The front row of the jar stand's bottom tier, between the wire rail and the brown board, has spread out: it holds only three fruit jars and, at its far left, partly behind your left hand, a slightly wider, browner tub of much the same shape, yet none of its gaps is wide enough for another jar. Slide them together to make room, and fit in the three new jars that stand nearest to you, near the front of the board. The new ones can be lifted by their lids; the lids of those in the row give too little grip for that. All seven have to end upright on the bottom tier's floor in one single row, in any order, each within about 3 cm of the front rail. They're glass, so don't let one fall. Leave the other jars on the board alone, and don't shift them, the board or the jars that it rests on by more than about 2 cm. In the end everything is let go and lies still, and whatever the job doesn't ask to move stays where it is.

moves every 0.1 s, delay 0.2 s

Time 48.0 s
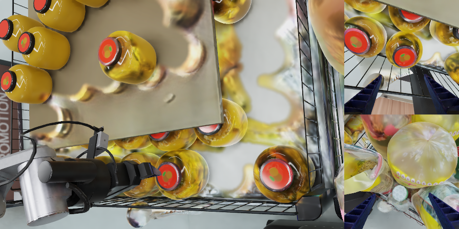C557 R566615250469582548583499556104e561553158 L377658232500600499592501539085e330554206

L494455529502499500500
L490468542503498501505
L489478551503498500505
L488489557502498500500
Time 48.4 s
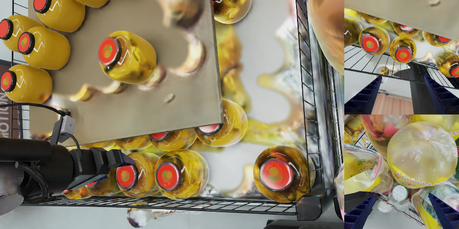C557 R566615250469582548583499556104e561553158 L374640243499600502592501539087e331549203

L487495561503498501500
L487499561503498501500
L487499561
L486499561502498500500
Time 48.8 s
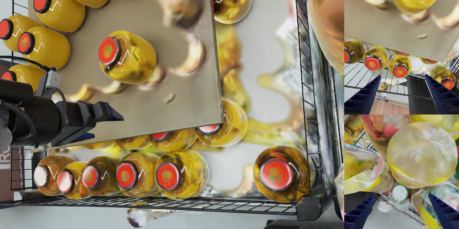C557 R566615250469582548583499556104e561553158 L369638268497600506592501539090e338550214

L485499562503498500500
L486499559503498500500
L487499558502497500500
L490503545502497499500
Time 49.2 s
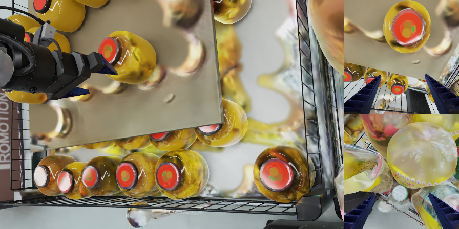C557 R566615250469582548583499556104e561553158 L364638293495599509593501538090e350555228

L491506533502497499500
L493510518
L498511510501497498500
L499506503
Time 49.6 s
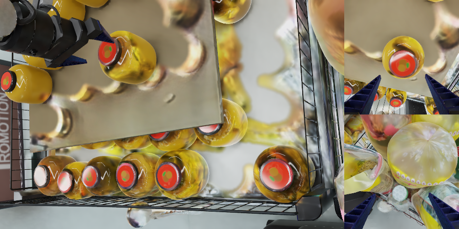C557 R566615250469582548583499556104e561553158 L360641308494599511592501539090e362563238

L502501501
L503499501
L503499501
L503499500
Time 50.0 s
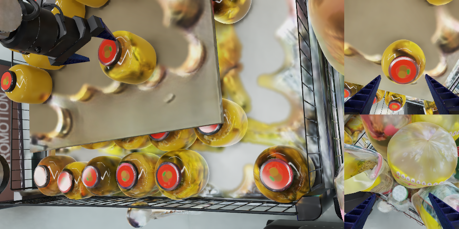C557 R566615250469582548583499556104e561553158 L359642308494599511592501540090e364566239

L503500500
hold
hold
hold
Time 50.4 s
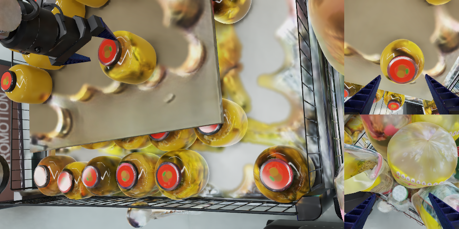C557 R566615250469582548583499556104e561553158 L360642309495599511591500541090e364566239

hold
L500504500
L500509499
L500514499499500500496
L498516499
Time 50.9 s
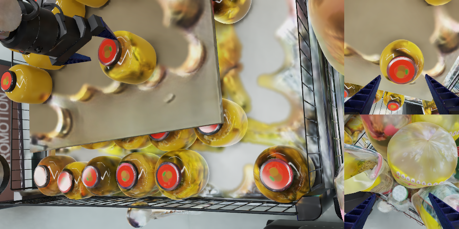C557 R566615250469582548583499556104e561553158 L360644309496599512591499540090e364567239

L499515499500500500493
L499512499500500500495
L499506499500500501469
L499502500500500501471
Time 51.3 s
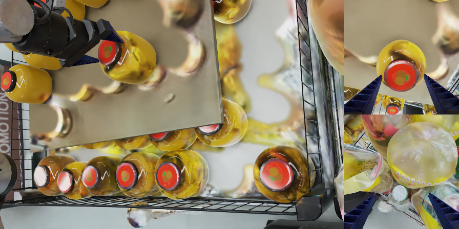C557 R566615250469582548583499556104e561553158 L360649308496599511592499540083e365569240

L498500500500501501484
L498500500500500501486
L498500500500500500486
L498500500500500500486
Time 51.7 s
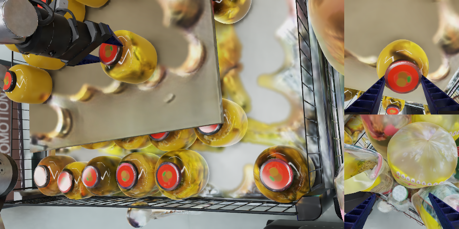C557 R566615250469582548583499556104e561553158 L360650308496599511592500540069e365570240

L498494500
L499488500
L499483501
L499479504
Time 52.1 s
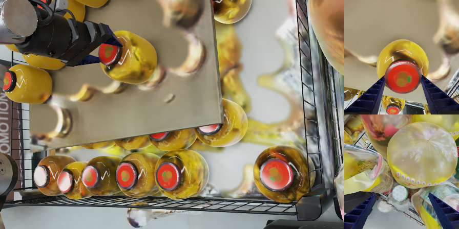C557 R566615250469582548583499556104e561553158 L360649307496599509592500540069e365569240

L499485503
L499491503
L499495503
L500495503
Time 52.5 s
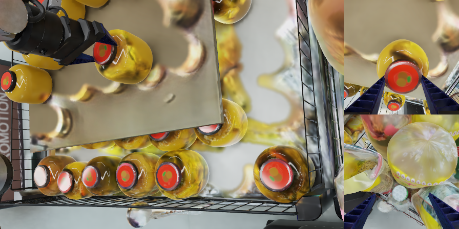C557 R566615250469582548583499556104e561553158 L360645307495599510592500540069e364567240

L500495503
L500495503
L499496503
L499497502
hold
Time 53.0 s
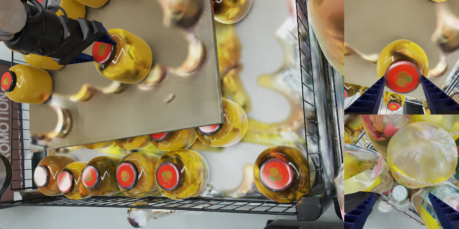C557 R566615250469582548583499556104e561553158 L360644308496599511592500540069e364567239

hold
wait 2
L505500494500501500490
L509500489500502500490
L518500475500506501490
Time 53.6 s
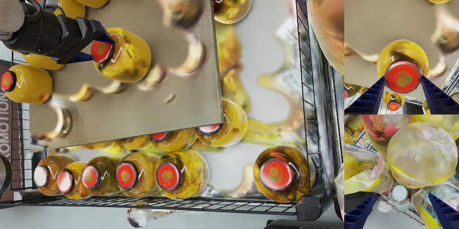C557 R566615250469582548583499556104e561553158 L361644308496599511591499541069e362565238

L526500464500508501490
L535500454499509500490
L537501452499508500490
L536501452499506501490
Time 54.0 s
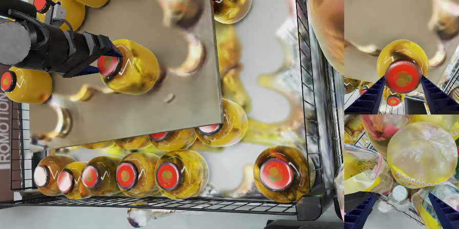C557 R566615250469582548583499556104e561553158 L370643295497599512594499534069e351557231

L535501452500504501490
L536501451
L535501451
L535501451
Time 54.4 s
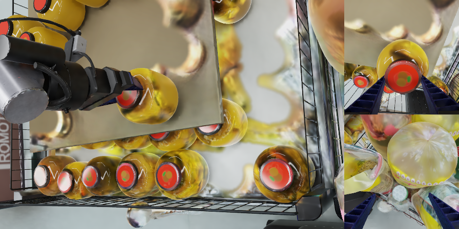C557 R566615250469582548583499556104e561553158 L386643272496599512595500531069e346551224

L534500451
L534500451
L535500452
L535502454e519487509
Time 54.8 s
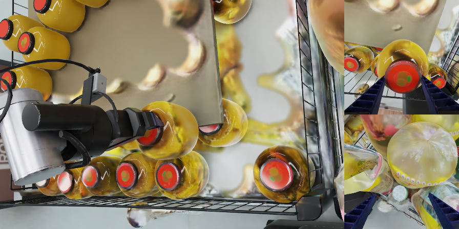C557 R566615250469582548583499556104e561553158 L398643255496599511595500531069e347547223

L533504455e524487512
L523514464
L517523473
L509536484
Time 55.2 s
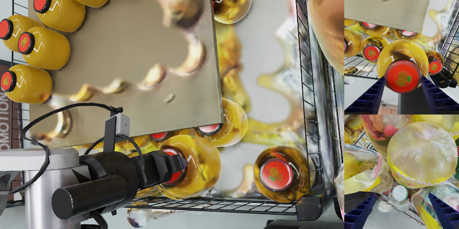C557 R566615250469582548583499556104e561553158 L411645237497599512595499530069e355545228

L503545489
L498549493
L498549495
L498549496
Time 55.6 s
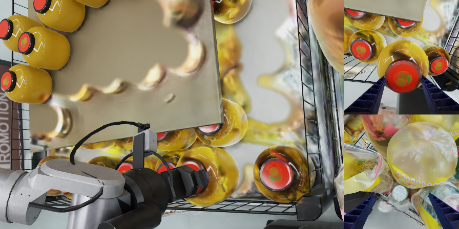C557 R566615250469582548583499556104e561553158 L414661234497599513596499529069e362553235

L498549495e501547509
L498542494e497544504
L498534494
L500524496
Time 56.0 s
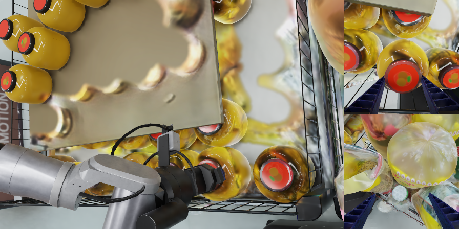C557 R566615250469582548583499556104e561553158 L413680234496599513596500529069e365567240

L499518496
L500510496499500500518e492519496
L500505496499500500518e489517494
L500503496499500499513
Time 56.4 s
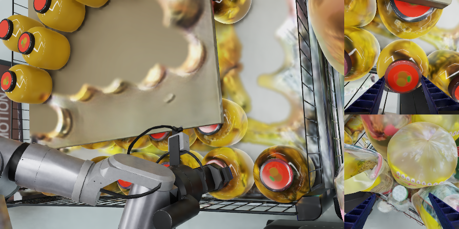C557 R566615250469582548583499556104e561553158 L413687234496599512596500529073e365575240

L498503495
L499502495
L499503495
L499502496
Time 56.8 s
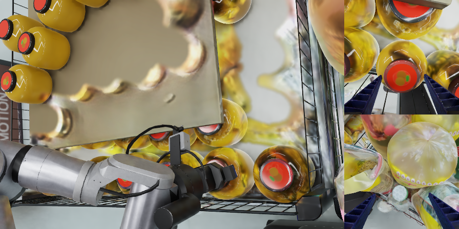C557 R566615250469582548583499556104e561553158 L413687234497599513596500529085e362578239

L499501497
hold
hold
hold
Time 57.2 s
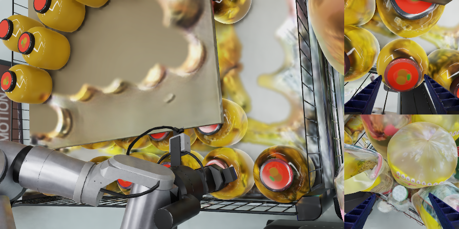C557 R566615250469582548583499556104e561553158 L413687233497599512596500529085e362578239

hold
L500493500
L500485500
L498468501499499500500
L496456502498498500500e483473492
L489449507497496498500e472466482
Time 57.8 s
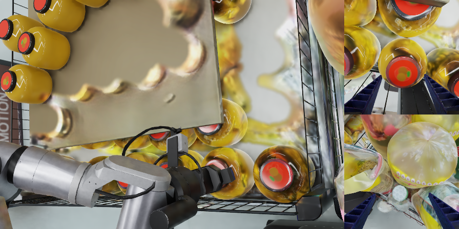C557 R566615250469582548583499556104e561553158 L412679233496599511596500529085e358572236

L482447508495494497500
L480448511495493497506
L482451511495493497506
L487465510497494498500
